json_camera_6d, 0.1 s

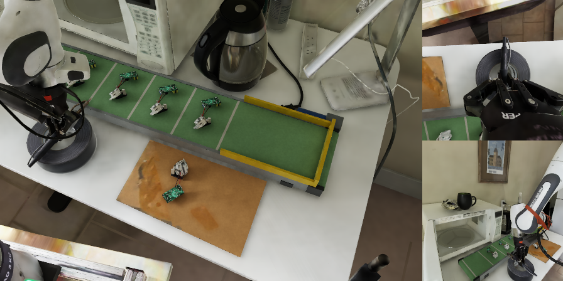R -363 -17 894, -13 69 71, -89 -40 23, 19. Camera 818, 0 -53 -85
{"arm": {"position": [-0.363, -0.017, 0.894], "rotation": [-0.446, 0.597, -0.667, -0.885, -0.404, 0.231], "gripper": 0.019}}

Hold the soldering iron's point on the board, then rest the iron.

{"arm": {"position": [-0.364, -0.019, 0.895], "rotation": [-0.442, 0.596, -0.670, -0.889, -0.393, 0.237], "gripper": 0.042}}
